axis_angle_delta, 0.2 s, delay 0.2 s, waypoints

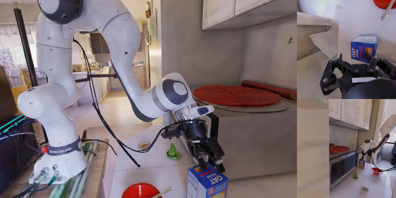R 537 -256 166, 26 -52 -82, -13 82 -56, 88. Camera 289 -613 524, 13 95 -28, 99 -15 -3

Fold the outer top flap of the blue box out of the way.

position: 0.2 -0.2 -0.9; rotation: 0.96 0.21 -0.16 0.2
